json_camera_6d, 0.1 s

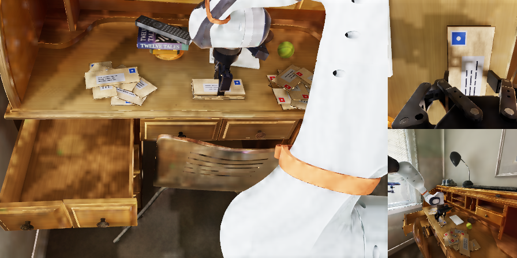R 77 -134 1027, -11 64 76, 10 77 -63, 69. Camera 713, 11 -64 -76
{"arm": {"position": [0.077, -0.134, 1.027], "rotation": [0.989, -0.009, 0.146, 0.100, 0.768, -0.633], "gripper": 0.069}}

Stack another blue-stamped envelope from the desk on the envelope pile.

{"arm": {"position": [0.077, -0.132, 1.031], "rotation": [0.989, -0.005, 0.150, 0.100, 0.771, -0.629], "gripper": 0.088}}
